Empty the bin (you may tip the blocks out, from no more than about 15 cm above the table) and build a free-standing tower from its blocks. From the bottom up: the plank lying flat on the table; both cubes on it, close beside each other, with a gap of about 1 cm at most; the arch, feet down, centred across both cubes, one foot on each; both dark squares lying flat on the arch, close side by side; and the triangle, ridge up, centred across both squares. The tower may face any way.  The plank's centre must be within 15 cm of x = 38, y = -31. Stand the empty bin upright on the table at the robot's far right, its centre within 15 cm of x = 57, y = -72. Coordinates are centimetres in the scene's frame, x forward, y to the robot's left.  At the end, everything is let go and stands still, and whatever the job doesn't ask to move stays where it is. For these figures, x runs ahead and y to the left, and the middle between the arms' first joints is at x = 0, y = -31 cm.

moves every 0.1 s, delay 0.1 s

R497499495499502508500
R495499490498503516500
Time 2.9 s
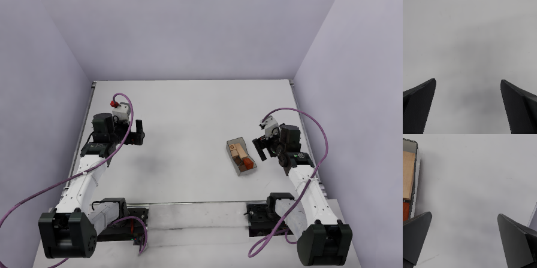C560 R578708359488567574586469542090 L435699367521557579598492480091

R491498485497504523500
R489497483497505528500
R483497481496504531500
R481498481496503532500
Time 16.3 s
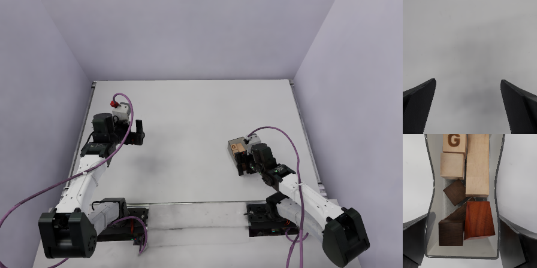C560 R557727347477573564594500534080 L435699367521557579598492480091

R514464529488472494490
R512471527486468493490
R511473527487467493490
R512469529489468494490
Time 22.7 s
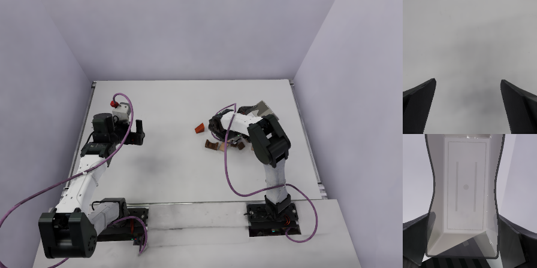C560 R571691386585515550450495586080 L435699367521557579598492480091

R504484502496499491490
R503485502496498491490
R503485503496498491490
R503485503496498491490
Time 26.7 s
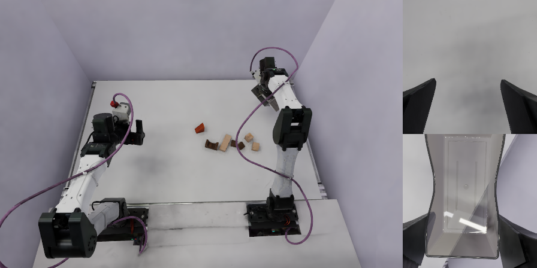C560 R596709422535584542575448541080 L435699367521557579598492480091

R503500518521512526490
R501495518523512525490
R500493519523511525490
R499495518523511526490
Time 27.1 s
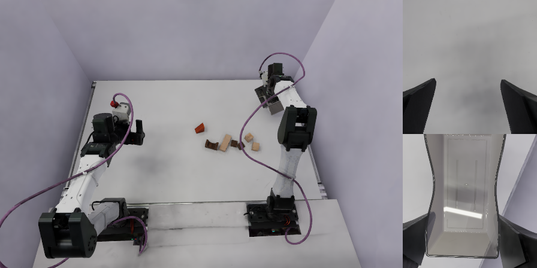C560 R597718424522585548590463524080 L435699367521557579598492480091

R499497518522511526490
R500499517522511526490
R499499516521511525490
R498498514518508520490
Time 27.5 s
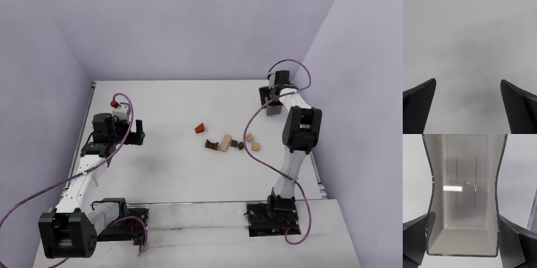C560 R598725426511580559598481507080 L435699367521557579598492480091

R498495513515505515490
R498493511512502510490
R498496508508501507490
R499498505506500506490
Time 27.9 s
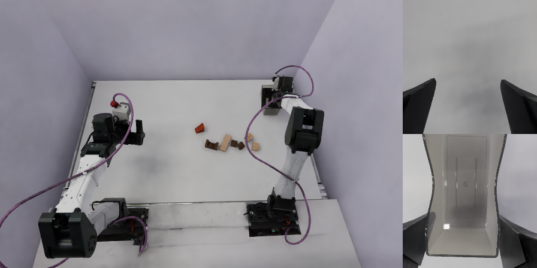C560 R598728429506574567600493499080 L435699367521557579598492480091

R499501502504500505490
R500503501503500505490
R501506499502500504490
R501507497500500504490
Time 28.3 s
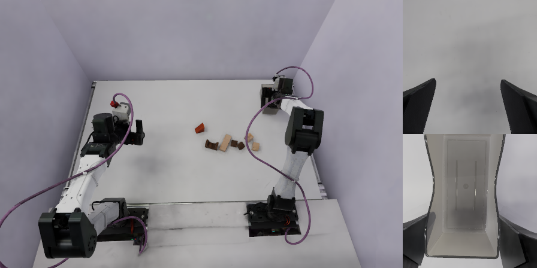C560 R597728431504570571600496497080 L435699367521557579598492480091

R501507496499500503490
R501506495498499503490
R501506495498499503490
R502506495498499503490
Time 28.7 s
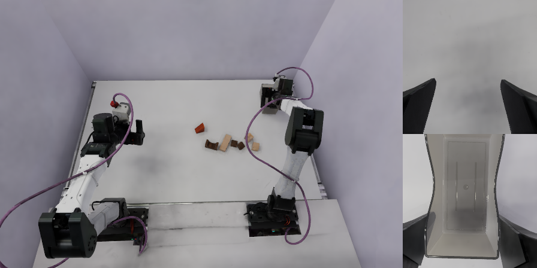C560 R597729431504569572600498497080 L435699367521557579598492480091

R501506495498499503490
R501506495498499502490
R502506495498499502490
R501506495498499502490
R501506494497499502490
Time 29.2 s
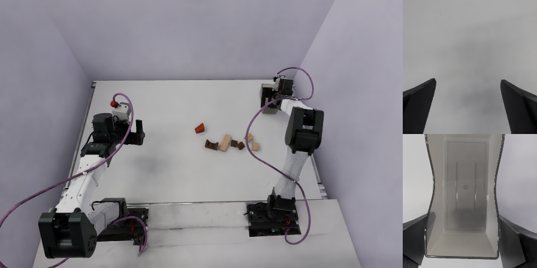C560 R597729432504569572600498497080 L435699367521557579598492480091

R501506494497499502490
R502506494497499502490
R502506494497499502490
R501506494497499502490
R502506494497499502490
R502506494497499502490
R502506494497499502490
R501506494497499502490
R501506494497499502490
R501506494497499502490
R501506494497499502490
R501506494497499502490
R501506494497499502490
R501506494497499502490
R501506495497499501490
R501506495497499501490
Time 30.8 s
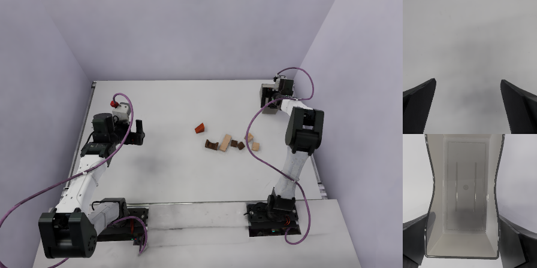C560 R597729432503569572600499497080 L435699367521557579598492480091

R501506495497499501514
R501506495497499501511
R501506495497499501511
R502505495
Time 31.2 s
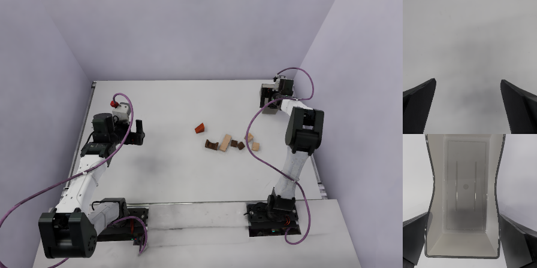C560 R597729431503569572600499497089 L435699367521557579598492480091

R502503497
R501500499
hold
R499478491
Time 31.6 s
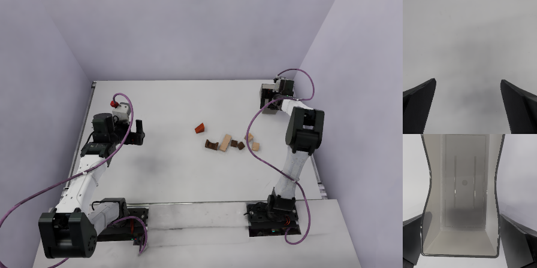C560 R597730430502571570600500497090 L435699367521557579598492480091

R499457482
R491443467
R483427460503499499500
R485437471505499499500
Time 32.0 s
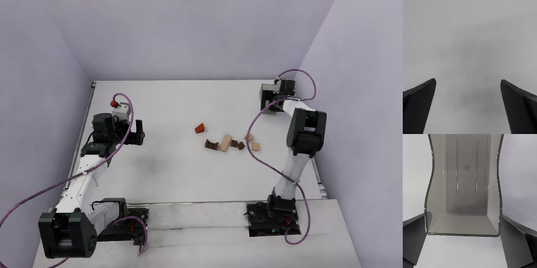C560 R596726423501574567600501497090 L435699367521557579598492480091

R480451476504498499500
R474469476
R467479468
R473478476
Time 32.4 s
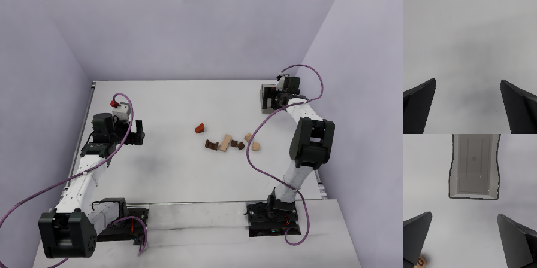C560 R592714415500573569600500499090 L435699367521557579598492480091

R475468479503500499500
R475467480504501499500
R470469472
R476474478
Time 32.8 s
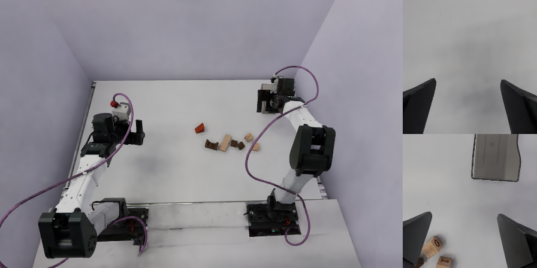C560 R583709408499574568600501501090 L435699367521557579598492480091

R474474478502501499500
R475476478
R470477471501502499500
R476478477
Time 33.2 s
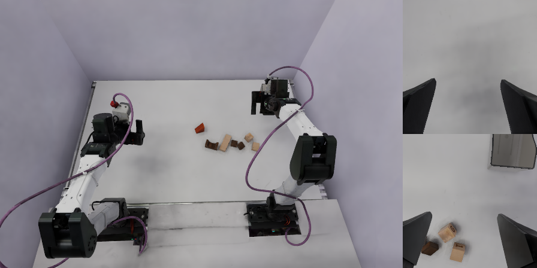C560 R575705401498574567600500503090 L435699367521557579598492480091

R476477477502501500500
R476478477
R471479471
R476481476
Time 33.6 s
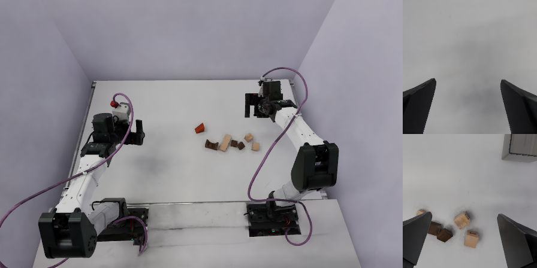C560 R566701395497574567600500505090 L435699367521557579598492480091

R476481476502502499500
R478483476501503499500
R473484471501503499500
R477484477
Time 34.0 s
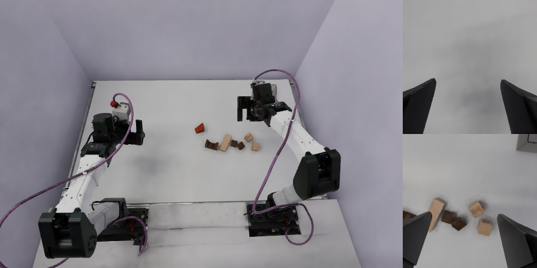C560 R557698388496575566600500506090 L435699367521557579598492480091

R478483476502503500500
R479484476502504500500
R476485473502504499500
R478484478503503500500
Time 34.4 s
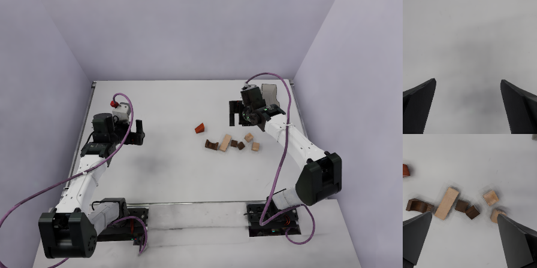C560 R548696380495576564600500508090 L435699367521557579598492480091

R484485482504504500500
R489486486504505500500
R490487488504505500500
R489487488504503500500
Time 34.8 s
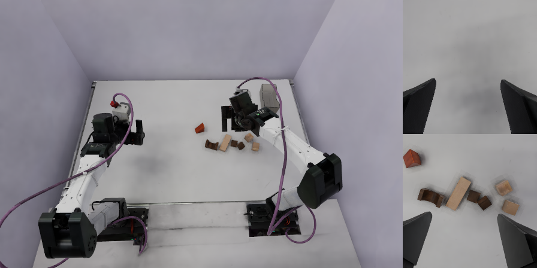C560 R541696374495577563600499509090 L435699367521557579598492480091

R492486491505503501500
R495486493505503501500
R496486494505503501500
R496487494505503500500
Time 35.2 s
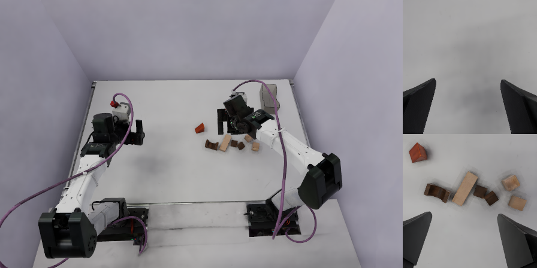C560 R537696371495578563600499509090 L435699367521557579598492480091

R496488494504503500500
R496488494504503500500
R499488497504503500500
R500488499505503500500
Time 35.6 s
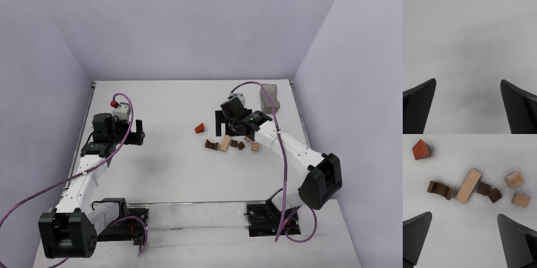C560 R535697369495578563600499508090 L435699367521557579598492480091

R501487501505502500500
R501487501505502500500
R501487501505502500500
R501487501505502500500
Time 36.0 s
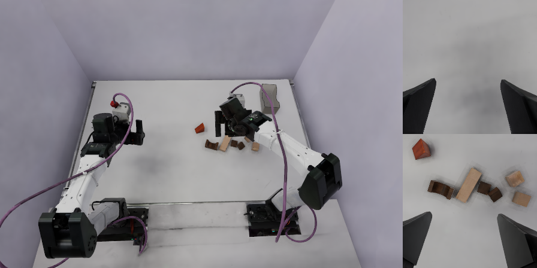C560 R535697368496578563600499508090 L435699367521557579598492480091

R501487501505502500500
R501487501504502500500
R501487501504502500500
R501488501504501501500
R501487501504501501500
R500487502504501501500
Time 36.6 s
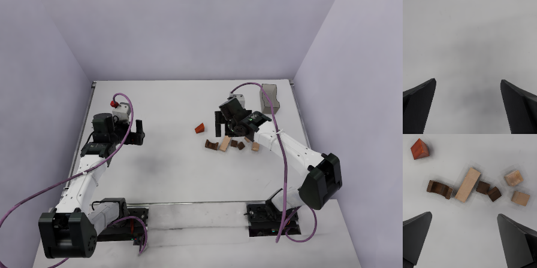C560 R535696368497577563600498507090 L435699367521557579598492480091

R500488502504501501500
R500488502504501501500
R500488502504501501500
R500488502504501501500
R500488502504501501500
R500489502504501501500
R500490501503501501500
R499493502
R499495502
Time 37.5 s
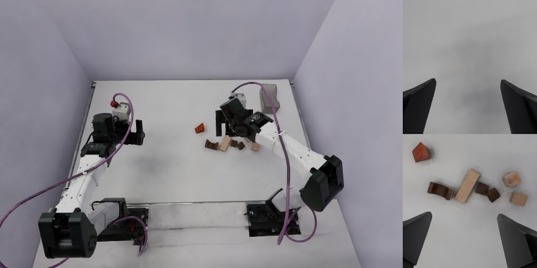C560 R536695368497576565600498506090 L435699367521557579598492480091

R499496502
R498496502
R498496502
R498496502
R501507511500505501460
R504518521498510501460
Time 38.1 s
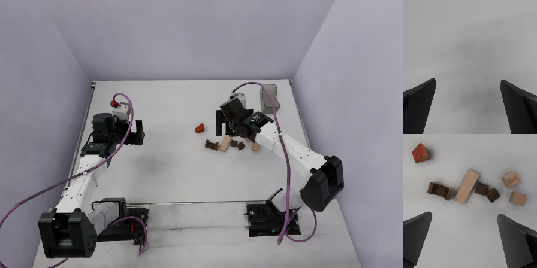C560 R536694368497576565600499506085 L435699367521557579598492480091

R506527529497513501460
R506535536497516501487
R507534540498518502491
R506529540499518503500
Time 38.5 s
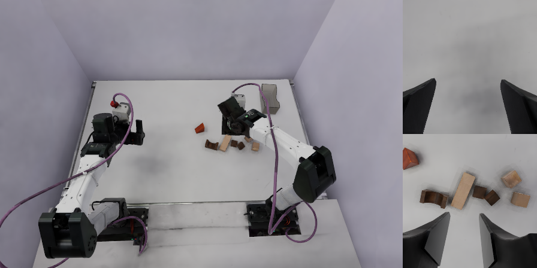C560 R538703373505579561600497495040 L435699367521557579598492480091

R505531537500518504500
R505534531500518503500
R504536525500517503500
R503528519500513502500
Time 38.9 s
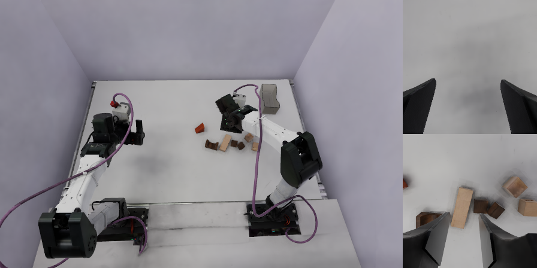C560 R539713381514581557598497479039 L435699367521557579598492480091

R503523516501511502500
R503519513502510502500
R502520512502509502500
R503521509501508501500
